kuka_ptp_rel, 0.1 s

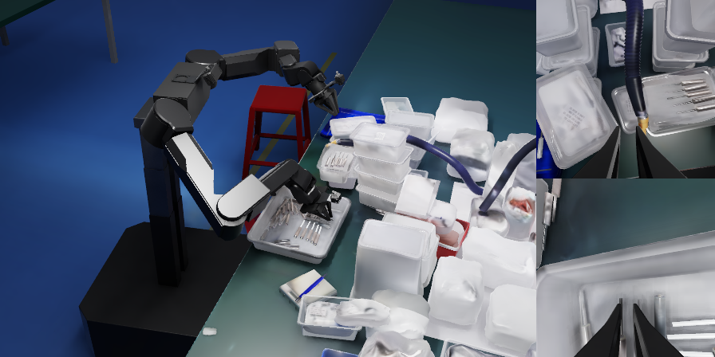R joints -59 38 68 -104 -113 -72 18, 623 -176 27, 55 14 -83, -28 -90 -34, 11. L joints 81 -45 -74 119 72 56 -69, 598 164 226, 64 -19 -75, -28 -96 0, 15. Torso joints 140. Base. Camera 733 -1752 1248, -16 81 -56, 98 19 0

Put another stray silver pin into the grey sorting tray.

R: PTP_REL {A1 -1.93, A2 0.13, A3 0.00, A4 -0.77, A5 -0.79, A6 -1.88, A7 1.32}
R: GRIP(11.9)
L: GRIP(14.9)
